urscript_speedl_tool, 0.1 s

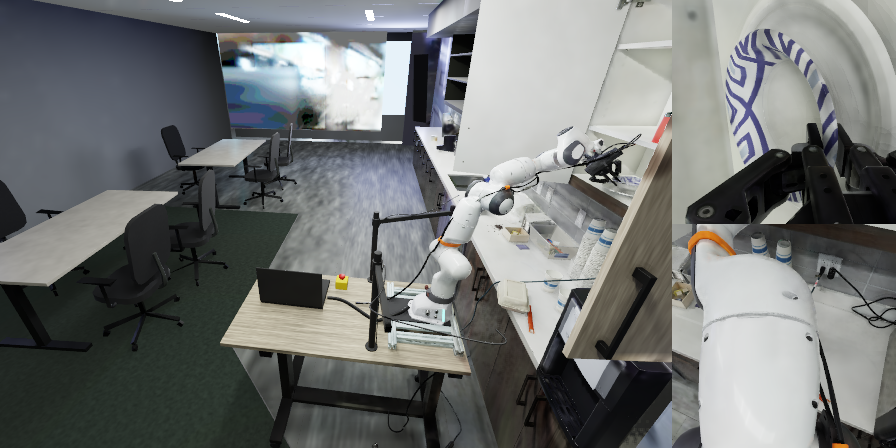R 1275 481 1358, 76 62 -20, -60 79 16, 14. Camera 1191, 0 46 89, 100 0 0

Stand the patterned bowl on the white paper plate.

speedl(in_tool([-0.004, 0.017, 0.031, 0.00, 0.00, 0.00]), a=5)
rq_move(214)
